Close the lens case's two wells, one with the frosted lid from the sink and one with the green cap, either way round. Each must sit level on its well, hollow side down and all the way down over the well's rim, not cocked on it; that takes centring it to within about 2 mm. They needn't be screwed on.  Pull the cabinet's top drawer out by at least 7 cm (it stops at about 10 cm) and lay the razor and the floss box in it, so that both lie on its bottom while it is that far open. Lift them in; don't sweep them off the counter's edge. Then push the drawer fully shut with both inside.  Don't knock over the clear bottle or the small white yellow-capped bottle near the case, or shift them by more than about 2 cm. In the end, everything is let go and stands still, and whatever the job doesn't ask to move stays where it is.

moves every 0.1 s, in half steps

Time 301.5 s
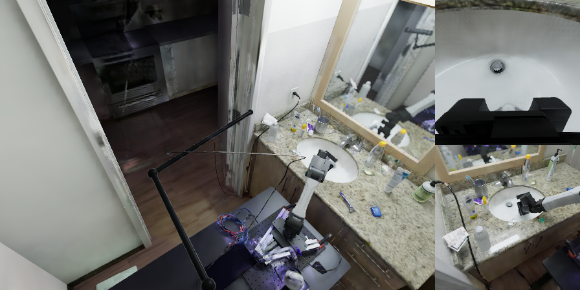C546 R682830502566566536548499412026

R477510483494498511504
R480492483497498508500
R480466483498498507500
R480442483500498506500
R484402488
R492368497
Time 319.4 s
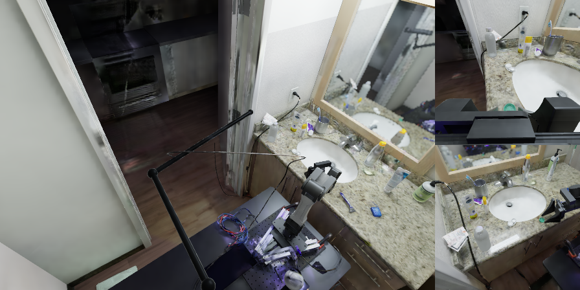C546 R641793473476532592597501525047

R509514513500504494500
R509516513500504494500
R508516512499504496500
R506514510
R505506506
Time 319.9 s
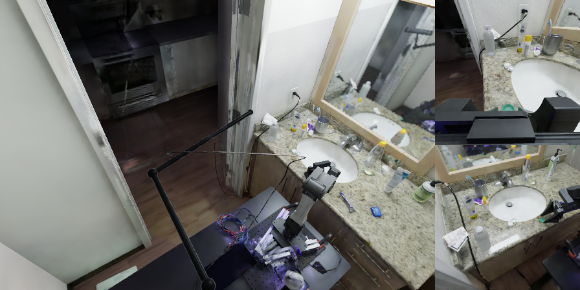C546 R641794474477532592597499524047

R505500503
hold
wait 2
R496506498498500501500
R493510495495500504500
R492516494494498505500
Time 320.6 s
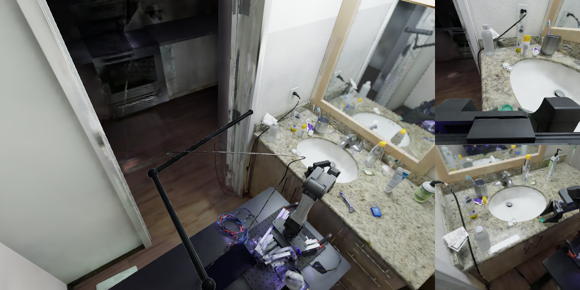C546 R642794475479533592597498523047

R489520491492498507500
R487524488489498509500
R485524486489498509500
R484526485489498512500
R481530482488498513500
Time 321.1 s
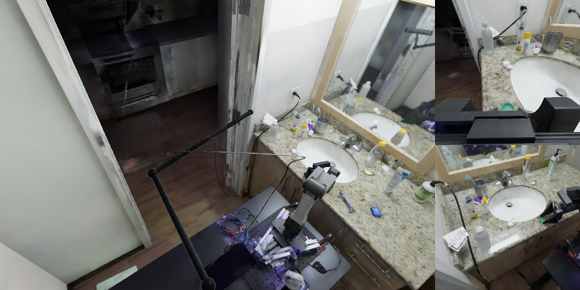C546 R642796474478534592597500523047

R483526483488498513500
R483526483488498510500
R483526483488498510500
R483526483488498510500
R483526483488498513473
R483526483488498513473
R486524483488500510484
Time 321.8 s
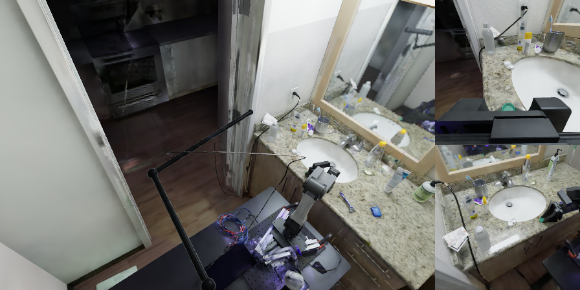C546 R641796474477533591597501524027

R487524485488500510493
R487524485488500510493
R488524484489500509493
R487506485491500505490
R487488485494500502490
R489466481497502500504
R490444479500502497500
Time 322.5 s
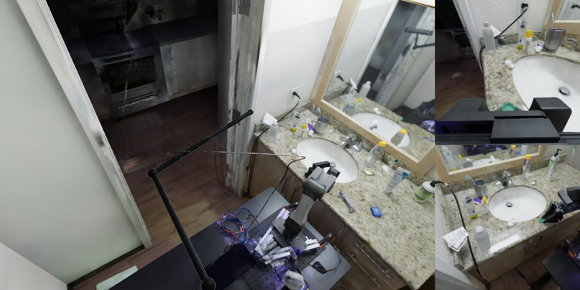C546 R640796473476536590597504524026

R499418477
R507392478509500492500
R511404491511498491500
R517420501514498488500
R512438508514496488500
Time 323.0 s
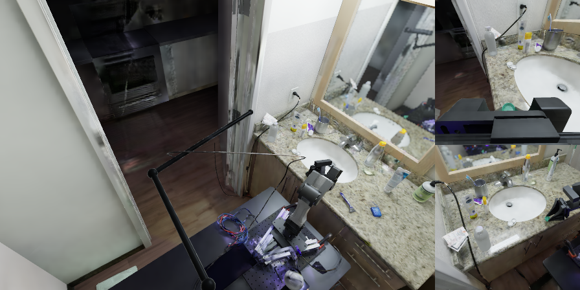C546 R638789468477539589597507522026

R509446508514496488500
R512442511515496487500
R515440514518496484500
R516442515517496486500
R510454512515496490500
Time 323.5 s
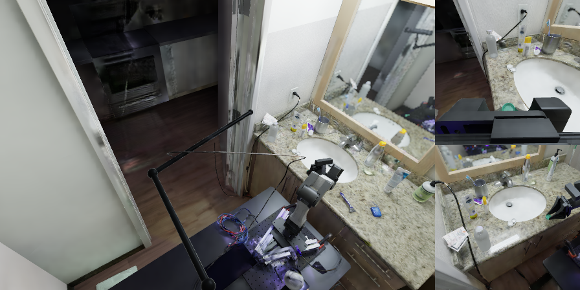C546 R639784469477536590597503523026

R507474508510496494500
R501492504
hold
hold
hold
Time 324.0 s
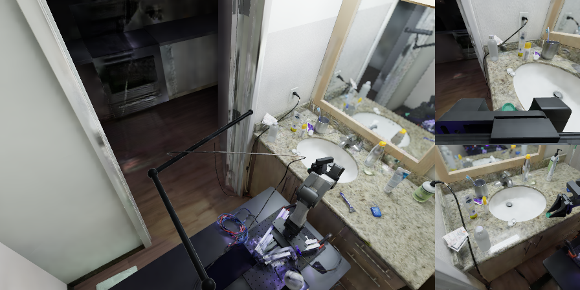C546 R640782470476534591597501525026

hold
R500504500
R499506498
R499506498
R499508498497502503490
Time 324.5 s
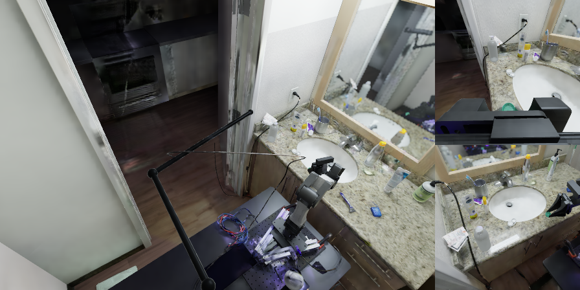C546 R640781470477533591597499525026

R499508498497502503504
R499508498
R497508497
R499508498
R499508498497502503490
R499508498
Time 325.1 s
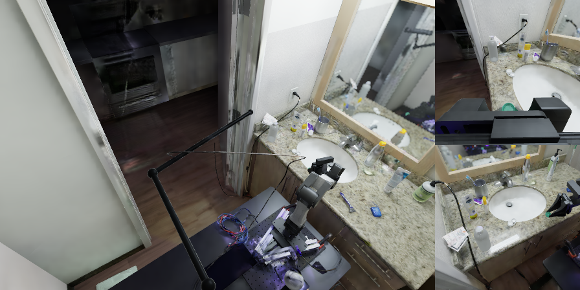C546 R640781470477533591597499525026

R500506497497502503504
R495506504490496488500
R492504512483488475500
R489502518476482463500
R488496523473478457500
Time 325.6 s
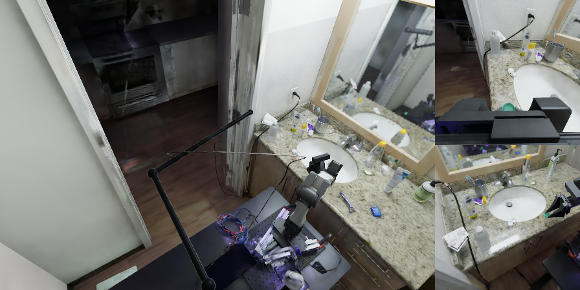C546 R639780473476540588595490530026

R492502518469480455500
R492514509465482456500
R491522505462482456500
R493522504461482455500
R494520505462480453500
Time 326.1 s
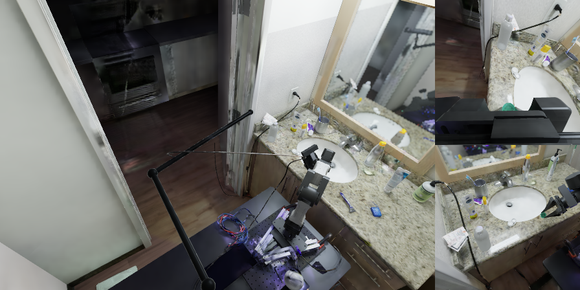C546 R636779478479559578584470545026

R497516505462480453500
R498514504462480451500
R500512503462480451500
R497512503462480451500
R500512503462480451500
